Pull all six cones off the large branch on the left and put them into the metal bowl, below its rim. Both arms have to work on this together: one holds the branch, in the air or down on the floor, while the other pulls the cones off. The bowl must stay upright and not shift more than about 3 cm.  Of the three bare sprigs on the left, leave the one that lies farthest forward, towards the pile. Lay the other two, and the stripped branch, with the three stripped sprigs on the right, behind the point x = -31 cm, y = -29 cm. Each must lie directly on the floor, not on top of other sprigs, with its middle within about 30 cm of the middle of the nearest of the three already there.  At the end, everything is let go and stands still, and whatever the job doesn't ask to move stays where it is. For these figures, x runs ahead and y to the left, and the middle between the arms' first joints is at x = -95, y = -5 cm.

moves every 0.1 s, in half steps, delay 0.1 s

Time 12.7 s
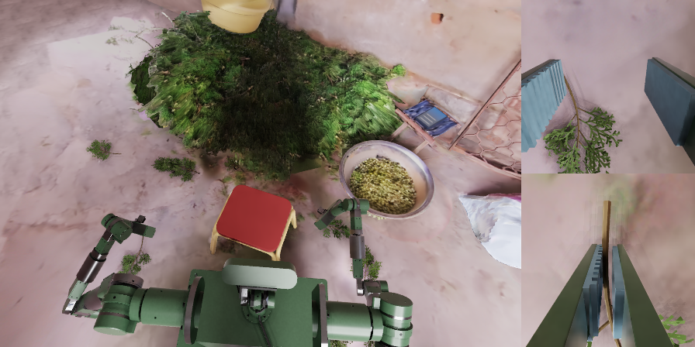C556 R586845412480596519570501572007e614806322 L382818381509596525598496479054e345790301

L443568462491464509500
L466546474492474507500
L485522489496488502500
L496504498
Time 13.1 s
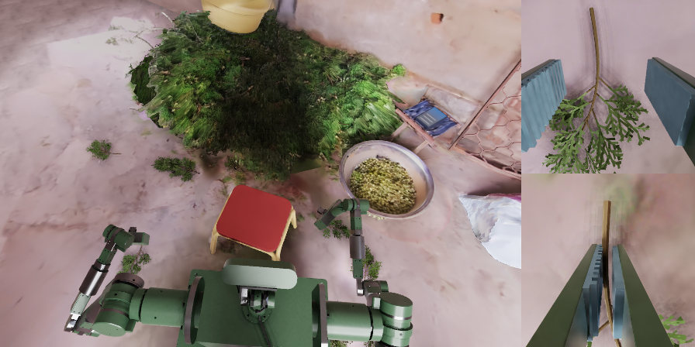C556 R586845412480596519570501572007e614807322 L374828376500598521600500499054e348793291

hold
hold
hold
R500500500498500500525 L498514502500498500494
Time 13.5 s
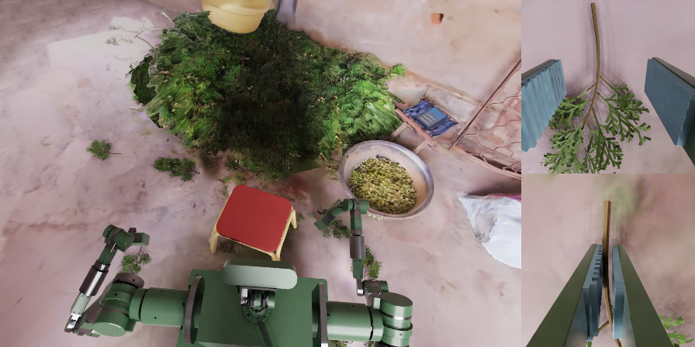C556 R586845412480596519569501572007e614806322 L373829376500598521600500500054e349794290

R500500500498500500525 L496528504500498500494
R502494500500500500513 L495542508500498500486
R502486500 L493552513500496500487
R502460498 L497548508500496500491
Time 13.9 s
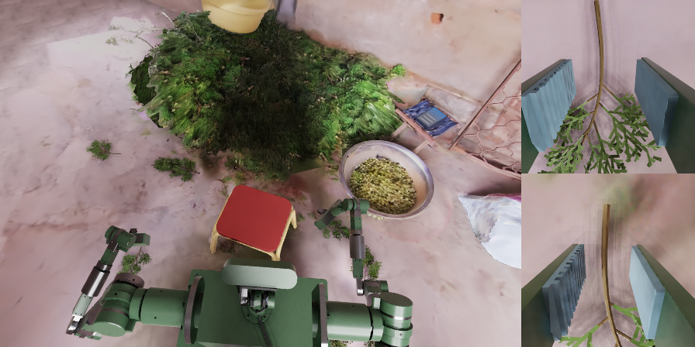C556 R586844412480596518569501572031e614806324 L372837378500598521600500502038e350795288

R504436496 L498538506500498500494
R506418498500500500517 L498530504500500500492
R506406498500500500517 L500524502500500500493
R504420500500500500511 L500514502500500500471
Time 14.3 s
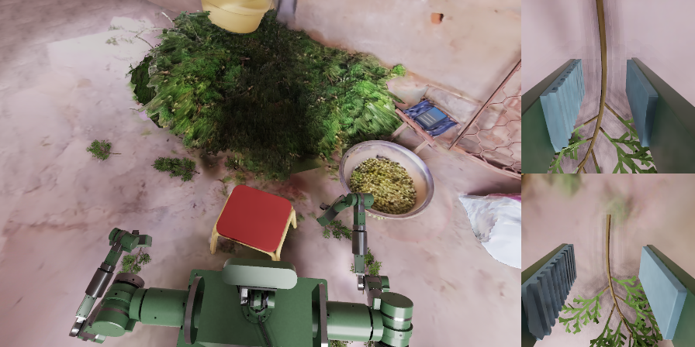C556 R587827411480596518569501572048e615803329 L372844379499598521600500503027e352796287

R504440500500500500507 L500506502500500500472
R502468500 L500502500500500500489
R500492502 L500500500500500500493
L500500500500500500493
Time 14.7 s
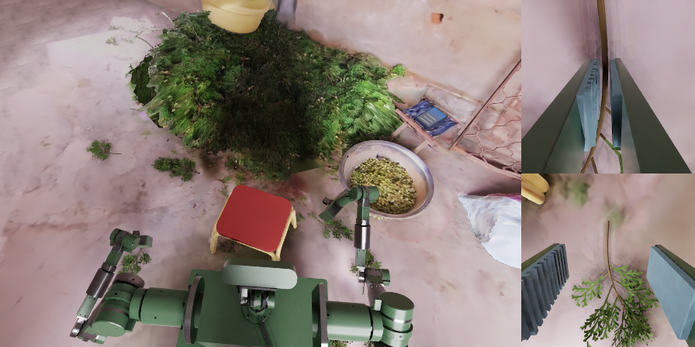C556 R588819411480596518569500572055e615800333 L371845379499598521600500502007e353797286

L500500500500500500493
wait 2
L500488500
L500478500
L512456505504512500493
L523434510506522500493
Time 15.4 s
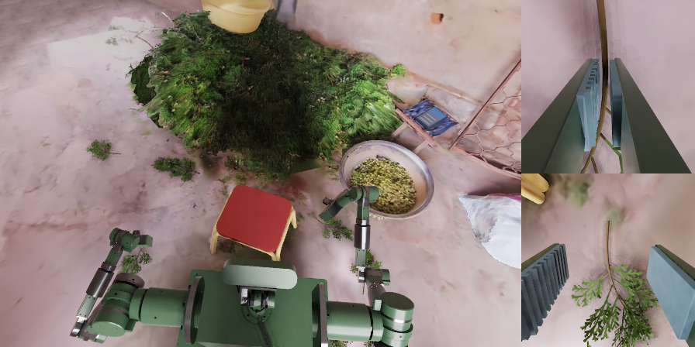C556 R588819411480596518569501572055e615800333 L374840379501598522600499499007e351796289

L552430526510536499493
Re516498499 L579432540514550501493
Re518496499 L596436547514548503493
L604440552512542503493
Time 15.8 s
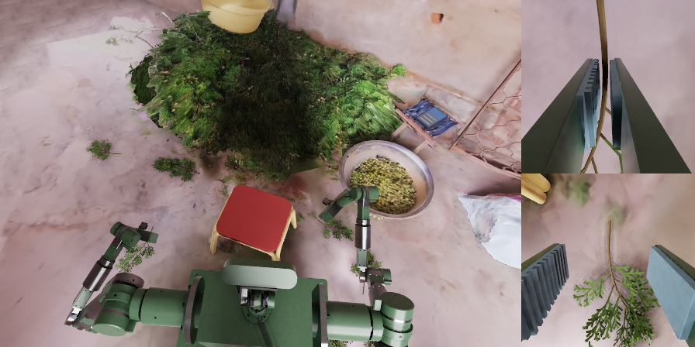C556 R588819410480596518569501572055e616800333 L386827385508596528596500472007e348793298

L609438556510538503493
L607434558512536505493
L603430560513534507493
L603430558513532507493
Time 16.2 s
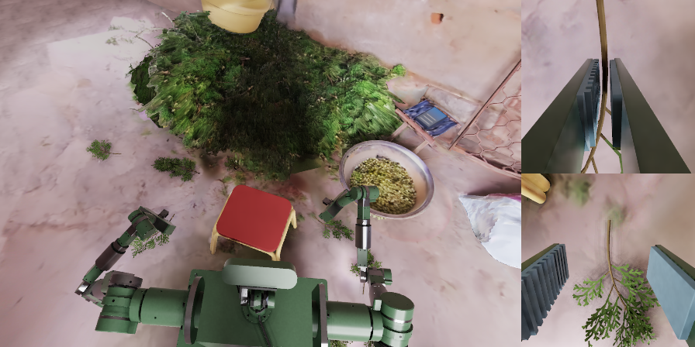C556 R588819410480596518569501572055e618799333 L412812398513594533582508443007e353790326

R498484500504498500492e520494502 L599426557515530507493
R494468500508494497492e522492504 L599422557515530507493
R482428501520486495486 L598418555515530507493
R468394502530482494488 L598416553517530507493
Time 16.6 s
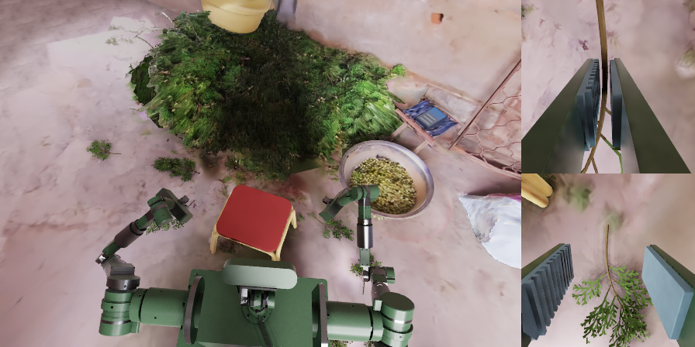C556 R587813411480595523567496574044e619798335 L431799408516591538568518429007e364786348

R454384505534478493500 L598414551519530507493
R442380508533476491500 L598414549519528507493
R431384511535474491500e498456552 L600416547521530506493
R421386512538472493500e498454552 L602416544525530506493
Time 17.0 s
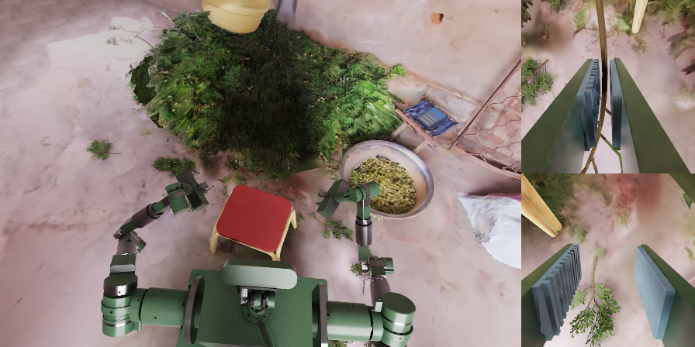C556 R576788412480588542552473581037e618792343 L452782419521587545549531419007e379775368

R414392508537472491500 L603418540527530506493
R408396507539472491500 L609422536529534506493
R400402506540470493500 L615432531532536504493
R396408504540468493500 L618440527534536501493
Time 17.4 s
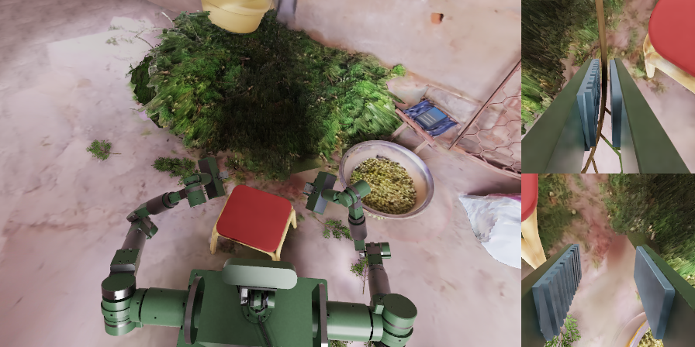C556 R557766414473575561532447578037e614783353 L475765428530577556526550417007e393766379

R395416512541466491500 L624454523536540499493e557508506
R393422522543466491500 L630464518540544497493e556528494
R411450537536472493500e464504501 L623478515540544495493
R431478547528478494500e467518490 L615482513540544493493
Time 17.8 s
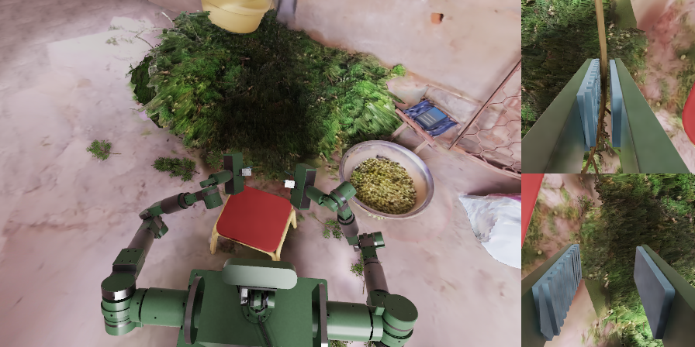C556 R534748418460555574510423563037e607779358 L503755433550559563502573431007e403767380

R459498535514488497500 L579488510528534494493e521538480
R482510521 L545492509518522497493e523536480
R493506511 L522496502508510497493
Re485508493
